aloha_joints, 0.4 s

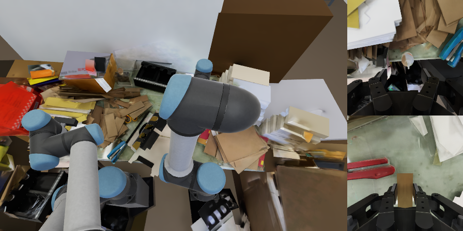R joints -198 -78 126 -137 -90 -271, 470 -209 51, 0 0 -100, -96 29 0, 27. L joints -161 -125 145 -110 -90 28, 168 400 137, 0 0 -100, -16 -99 0, 62. Camera -120 -41 962, 47 -2 -88, -4 -100 1
[-2.815, -2.183, 2.531, -1.916, -1.572, 0.485, 0.73, -3.447, -1.367, 2.194, -2.391, -1.573, -4.726, 0.32]

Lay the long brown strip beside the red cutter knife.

[-2.815, -2.183, 2.531, -1.916, -1.572, 0.485, 0.73, -3.555, -1.463, 2.330, -2.506, -1.604, -4.308, 0.00]
